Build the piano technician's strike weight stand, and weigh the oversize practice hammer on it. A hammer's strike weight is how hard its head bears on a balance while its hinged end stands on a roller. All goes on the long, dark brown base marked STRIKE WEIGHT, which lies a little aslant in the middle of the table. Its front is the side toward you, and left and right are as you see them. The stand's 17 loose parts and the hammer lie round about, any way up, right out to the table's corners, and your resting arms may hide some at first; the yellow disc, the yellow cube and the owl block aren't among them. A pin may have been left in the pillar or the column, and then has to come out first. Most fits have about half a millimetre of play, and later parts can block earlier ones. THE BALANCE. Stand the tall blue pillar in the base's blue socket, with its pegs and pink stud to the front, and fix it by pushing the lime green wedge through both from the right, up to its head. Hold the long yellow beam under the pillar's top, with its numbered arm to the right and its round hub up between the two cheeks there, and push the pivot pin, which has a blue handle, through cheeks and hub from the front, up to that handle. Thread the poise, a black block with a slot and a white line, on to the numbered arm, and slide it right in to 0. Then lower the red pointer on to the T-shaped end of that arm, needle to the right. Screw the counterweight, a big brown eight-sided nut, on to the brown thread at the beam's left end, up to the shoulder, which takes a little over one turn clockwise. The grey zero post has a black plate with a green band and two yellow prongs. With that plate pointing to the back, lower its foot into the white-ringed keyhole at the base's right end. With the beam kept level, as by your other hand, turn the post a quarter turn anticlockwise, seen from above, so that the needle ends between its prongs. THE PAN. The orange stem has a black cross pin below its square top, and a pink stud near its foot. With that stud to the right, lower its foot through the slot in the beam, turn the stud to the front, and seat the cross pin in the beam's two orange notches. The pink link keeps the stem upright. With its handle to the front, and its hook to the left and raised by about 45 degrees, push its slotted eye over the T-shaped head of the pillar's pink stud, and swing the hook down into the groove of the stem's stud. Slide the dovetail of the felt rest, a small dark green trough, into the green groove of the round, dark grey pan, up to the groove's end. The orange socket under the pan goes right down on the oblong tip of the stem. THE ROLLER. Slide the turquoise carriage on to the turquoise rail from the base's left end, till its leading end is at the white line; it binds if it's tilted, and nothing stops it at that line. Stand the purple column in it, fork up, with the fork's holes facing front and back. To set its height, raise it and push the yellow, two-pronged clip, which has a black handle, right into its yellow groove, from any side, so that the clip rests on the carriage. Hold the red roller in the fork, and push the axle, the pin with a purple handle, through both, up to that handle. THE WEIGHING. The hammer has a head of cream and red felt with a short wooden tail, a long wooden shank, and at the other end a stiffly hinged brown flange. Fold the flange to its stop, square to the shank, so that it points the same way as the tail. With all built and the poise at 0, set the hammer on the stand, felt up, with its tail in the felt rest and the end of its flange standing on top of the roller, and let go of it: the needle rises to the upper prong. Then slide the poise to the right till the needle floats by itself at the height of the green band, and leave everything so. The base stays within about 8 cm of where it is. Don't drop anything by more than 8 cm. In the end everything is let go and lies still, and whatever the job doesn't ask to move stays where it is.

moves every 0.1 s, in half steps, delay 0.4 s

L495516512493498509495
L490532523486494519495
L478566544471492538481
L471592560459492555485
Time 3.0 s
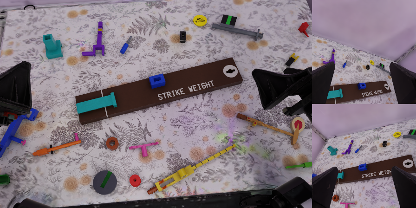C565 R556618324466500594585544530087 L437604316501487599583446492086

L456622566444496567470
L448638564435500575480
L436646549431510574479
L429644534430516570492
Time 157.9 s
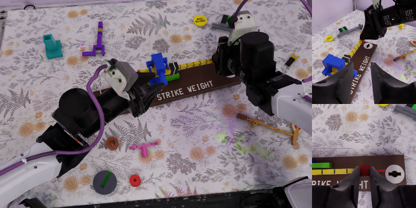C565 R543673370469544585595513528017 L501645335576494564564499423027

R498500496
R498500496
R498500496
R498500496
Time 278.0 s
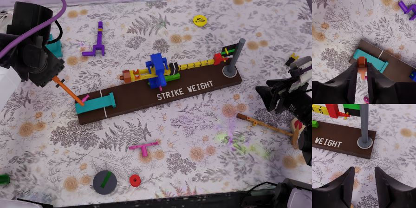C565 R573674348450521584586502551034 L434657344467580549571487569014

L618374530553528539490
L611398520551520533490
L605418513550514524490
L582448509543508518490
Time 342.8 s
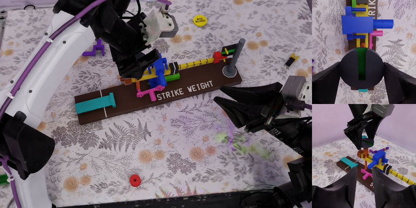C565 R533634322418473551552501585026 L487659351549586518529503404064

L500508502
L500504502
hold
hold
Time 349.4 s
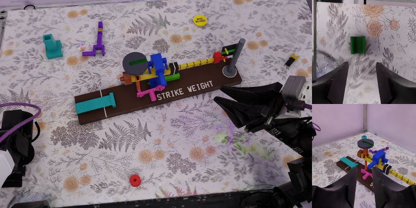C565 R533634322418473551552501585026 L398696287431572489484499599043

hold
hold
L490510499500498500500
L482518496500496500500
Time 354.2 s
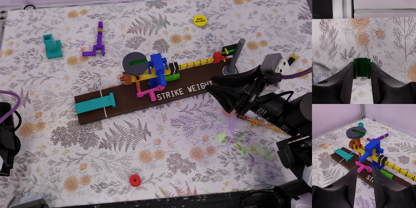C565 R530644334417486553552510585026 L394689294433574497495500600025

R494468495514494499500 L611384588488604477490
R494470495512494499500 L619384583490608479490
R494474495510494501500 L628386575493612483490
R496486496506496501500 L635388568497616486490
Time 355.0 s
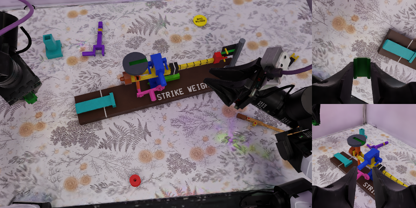C565 R529638335415481548549502587026 L423655330472588538578498562025

L676424533525632488490
L682432530531634487490
L685454524537630485490
L687464524542628484490
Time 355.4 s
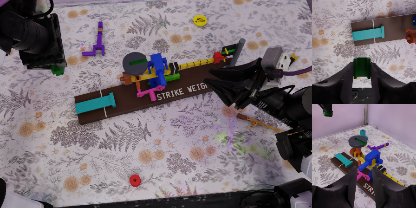C565 R529638335414481547548501588026 L445641342503587549599492509025

L672486525544614482490
L664494534546602476490
L634502534544582476490
L612510532540566475490
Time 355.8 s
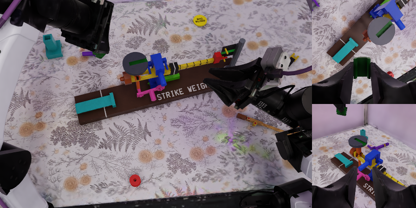C565 R529638335414481547548501588026 L472636348537582544585489448025

L586520528532550479490
L572522526528540480490
L558520523526532482490
L551520518524526482490
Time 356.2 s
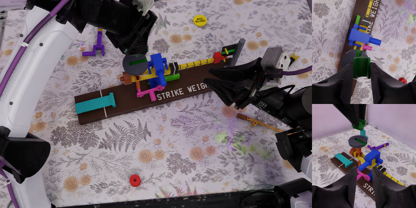C565 R529638335414481547548501588026 L493641352560574531552493415025

L535516513519520484490
L519504508519516484490
L506476505519512484490
L494454499519510484490
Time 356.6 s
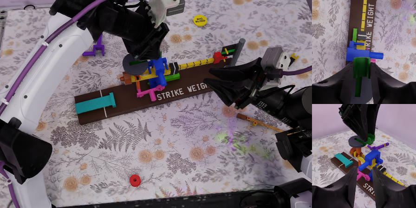C565 R529638335414481547548501588026 L500650354567570525538497407025

L494446495517508485490
L496446496515506487490
L502446496515506487490
L506446497513506487490
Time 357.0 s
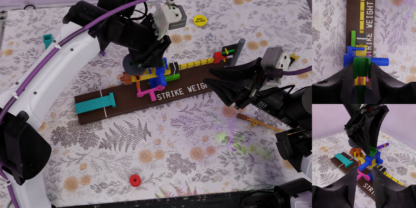C565 R529638335414481547548501588026 L502659355569569522532498405025

L506448497513506487490
L506446497513506487490
L506450497513504487490
L504462498509504491490
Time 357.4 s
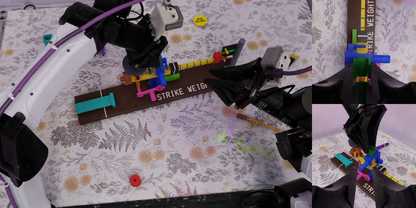C565 R529638335414481547548501588026 L500659355569568522532499405025

L504482500505502494490
L502502502
L502512504
L502512504
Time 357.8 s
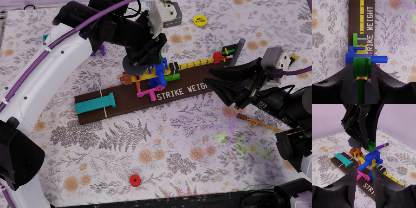C565 R529638335414481547548501588026 L501653355573564524530502405025

L500512504
L500512504
L500512504
L500512504
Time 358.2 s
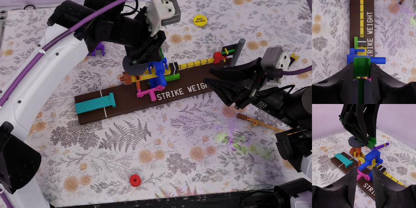C565 R529638335414481548548502588026 L501650354575562525529503404025

L502512504
L502510502
L500506502
hold
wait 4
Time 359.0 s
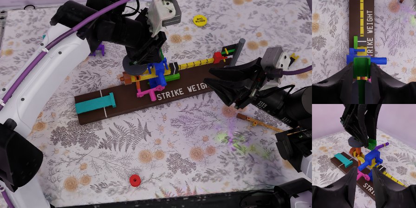C565 R529638335414481548548502588026 L502652355574563524529502404025

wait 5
L496498500500500502490
L492498499500500504490
L490498499
L488498499499498506490
L488500499499498506490
L488498499
L488498499
L488496499
L490496497
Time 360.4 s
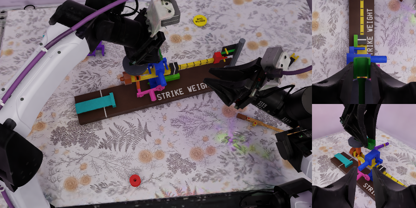C565 R529638335414481548548502588026 L501652355573564524529502404025

L490496497
L492498495
L492500495
L493504493
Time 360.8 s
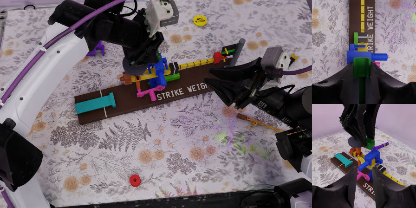C565 R529638335414481548548502588026 L499653355573564524530501405025

L493506493
L493508493
L493510493
L493508493
L492506495
L492504495
L493502493
L491502493
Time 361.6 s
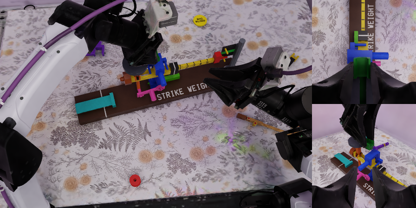C565 R529638335414481548548502588026 L499654355572565524530501405025

L489502493
L487498491
L485496491
L485494489
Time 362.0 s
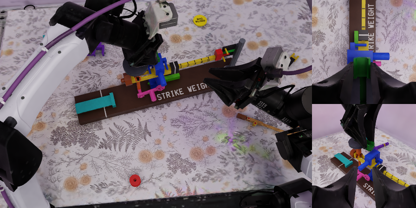C565 R529638335414481548548502588026 L499655355572565524530501405025

L483492488
L483488488
L483486486
L483486486
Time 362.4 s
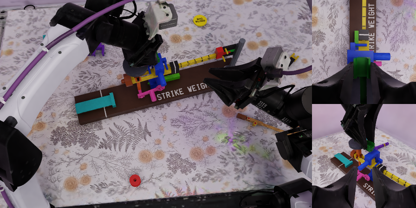C565 R529638335414481548548502588026 L499656355572565524530501405025

L483486485
L485488485
L487488483
L487488485
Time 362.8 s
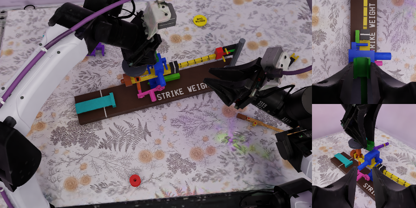C565 R529638335414481548548502588026 L498655355572565524530502405025

L487488485
L487490485
L489496485
L491506489
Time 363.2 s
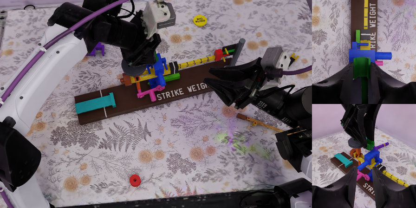C565 R529638335414481548548502588026 L498655356572565524530502405025

L491508493
L490508495
L490508495496498504490
L490508495496498504490
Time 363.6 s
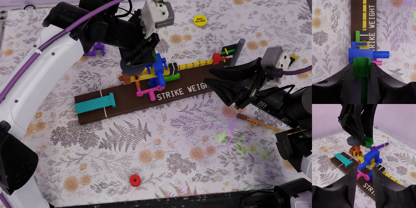C565 R529638335414481548548502588026 L498653354573563525529504404025

L492508495496498504490
L492506497
L492506497
L492506497
L494506497
L494506497
L494506497
L494506497
L494504497
L494506497
L494504497
L496504498
L496504498
L494504497
L496504498
L504498498500500498490
L512492497503500492490
L518490500503500490490
L522488502503498490490
L526486502503498490490
L524486502501498490490
L524486502503500490490
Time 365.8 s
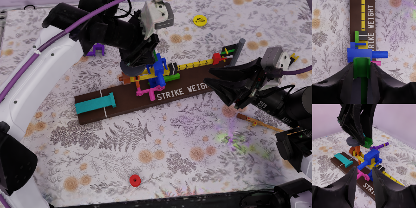C565 R529638335414481548548502588026 L498653354574563524528504404025

L520488502503500490490
L516488503503500492490
L516488503503500492490
L516488503503500492490
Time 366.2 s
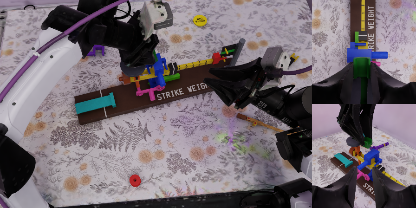C565 R529638335414481548548502588026 L498652354574562525530503405025

L516488503503500492490
L516488503503500492490
L516488503503500492490
L516488503503500492490
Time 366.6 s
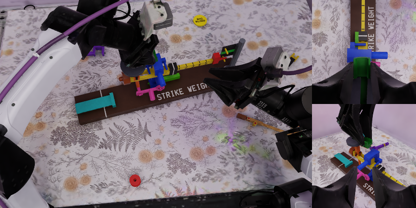C565 R529638335414481548548502588026 L498652354574562526530504405025

L516488503503502492490
L516488503503502494490
L516488503505504494490
L516488505505504494490
L514490505505504494490
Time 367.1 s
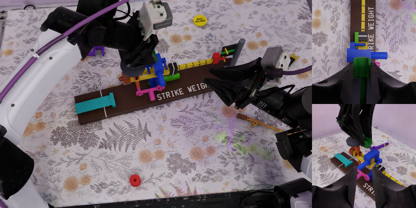C565 R529638335414481548548502588026 L498652354575561526531503405025

L514490505506504495490
L512490505506504497490
L512490505506504497490
L512492505504504496490
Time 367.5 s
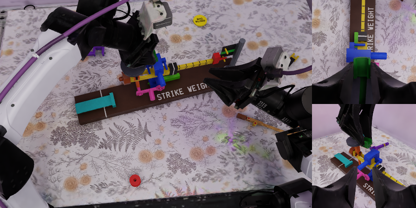C565 R529638335414481548548502588026 L498652354575561526532502405025

L509492507504502496490
L507492507
L505494506
L504496504
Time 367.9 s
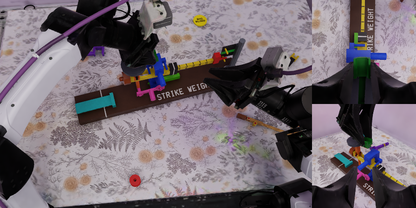C565 R529638335414481548548502588026 L498652354575561526531502405025

L502496504
hold
hold
L506498503
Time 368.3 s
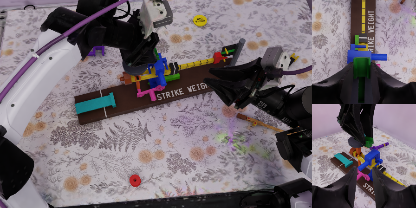C565 R529638335414481548548502588026 L499651354576559526531503405025

L512498501
L514500501
L516504501
L518508504
L514510505
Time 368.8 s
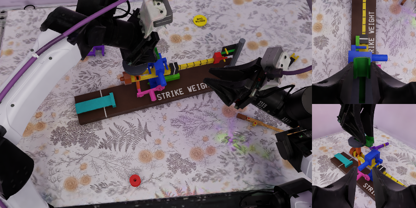C565 R529638335414481548548502588026 L499651355576559527531503405025

L509514507
L505520506
L503520508496498504490
L503522508496498504490
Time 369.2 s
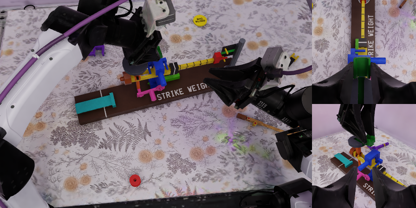C565 R529638335414481548548502588026 L501649354577558527530504405025

L503522508496498504490
L501520506496498504490
L502514504
L500504502
hold
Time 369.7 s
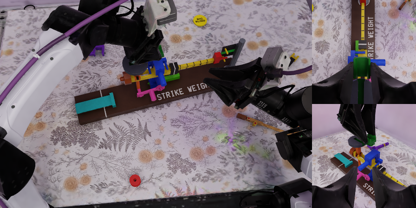C565 R529638335414481548548502588026 L502649354577557527530504405025

hold
hold
hold
hold
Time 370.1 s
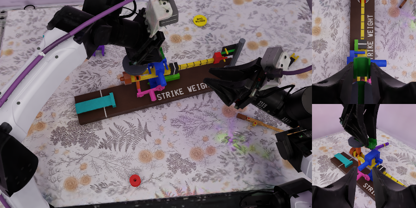C565 R529638335414481548548502588026 L502651355577559526530503405025

hold
L496502498497502506490
L492504497497502510490
L490508495495504514490
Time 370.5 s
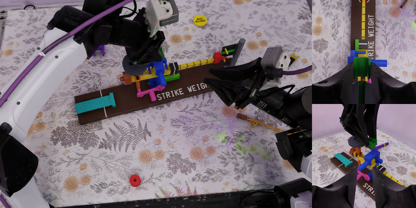C565 R529638335414481548548502588026 L502651355576559526531503405025

L487520489490504517490
L487526487491504515490
L487526487491504513490
L489522487493504509490
L493516489495504506490
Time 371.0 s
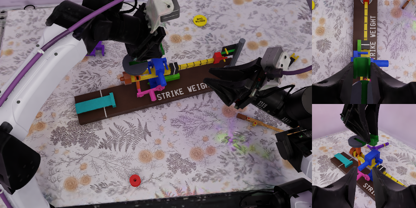C565 R529638335414481548548502588026 L502649356575560527531504405025

L495514492497504506490
L495514494498504504490
L495512494
L496510496
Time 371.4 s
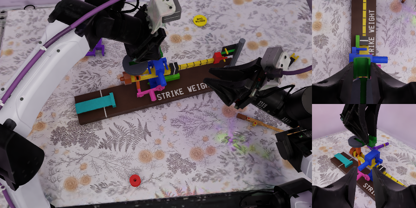C565 R529638335414481548548502588026 L501650355573564525531503405025

L498510496
L498508498
L500508498
L500508498
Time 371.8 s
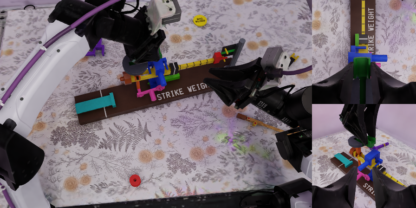C565 R529638335414481548548502588026 L500651355572565524529503404025

L500506498
L500506498
L500506498
L500506498
L500504498
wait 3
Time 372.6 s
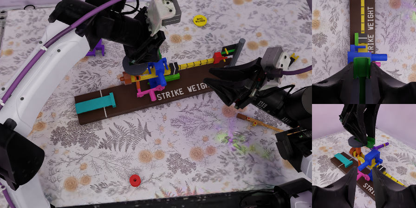C565 R529638335414481548548502588026 L500652355572565524529503404025

L496500502
L492498503
L490498503
L492496499
L490498499
L490498499
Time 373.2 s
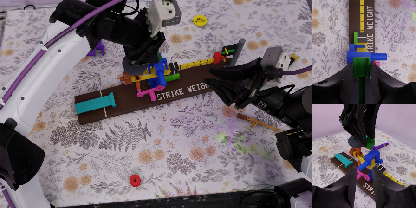C565 R529638335414481548548502588026 L500652354572566523529502404025

L490496499
L492494499
L494496499
L494496499
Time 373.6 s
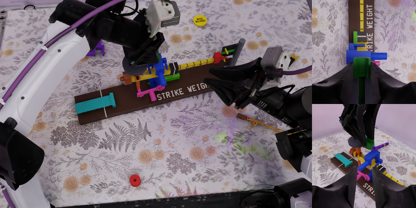C565 R529638335414481548548502588026 L499653354572566523529501404025

L494496501
L492494501
L492492501506498499490
L490488501506498499490
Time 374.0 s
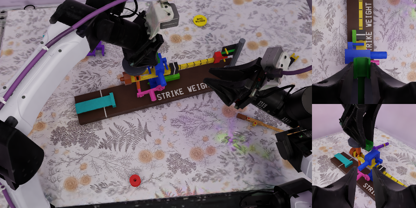C565 R529638335414481548548502588026 L499655354572566521528500404025

L490486501506498499490
L488482499506498499490
L488480501506498499490
L486480499506498499490
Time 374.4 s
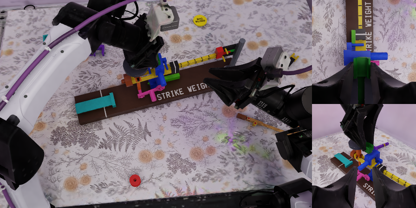C565 R529638335414481548548502588026 L499657354572566521528500404025

L484476499506498499490
L482476498506498499490
L480472498508498499490
L480470498508498499490
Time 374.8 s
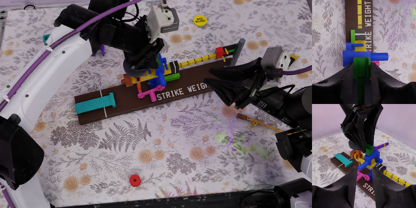C565 R529638335414481548548502588026 L500658354572566520528499404025

L478466496508498499490
L478462496508498501490
L480462496508498501490
L480462494508498501490
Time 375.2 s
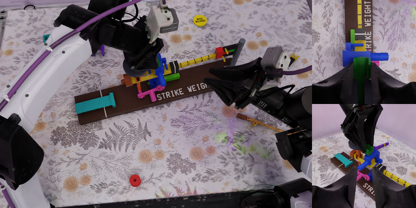C565 R529638335414481548548502588026 L499659354572566520528499404025

L480462496508498499490
L480462494508498499490
L482462494508498499490
L482462494508496501490
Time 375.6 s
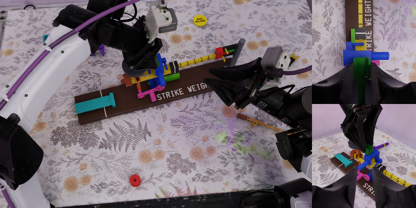C565 R529638335414481548548502588026 L499659354572566520528499404025

L482466496506496501490
L486478497
L488490501
L488492501
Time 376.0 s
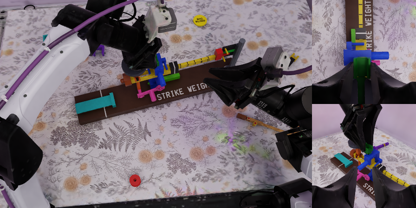C565 R529638335414481548548502588026 L498657354573565521527500404025

L490492501
L490492501
L490492501
L490492501
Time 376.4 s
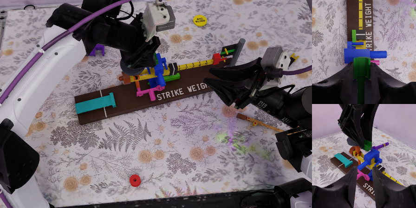C565 R529638335414481548548502588026 L498655353573564522527501404025

L492492501
L492492501
L494492501
L494492501
L494492503
L494492503
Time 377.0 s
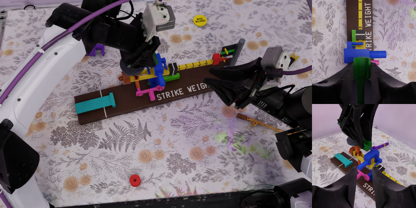C565 R529638335414481548548502588026 L498655353573565521527501404025

L494494503
L494494503
L494494503
L494494503
L494494503
L494494503
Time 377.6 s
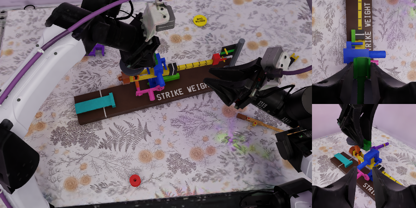C565 R529638335414481548548502588026 L498654353573565521527501404025

L500490502503498494490
L506486503503500488490
L510482505505498484490
L513480507506498482490
L517484510506498482490
L533496511504502482490
L533512513501502486490
L533520511499504488490
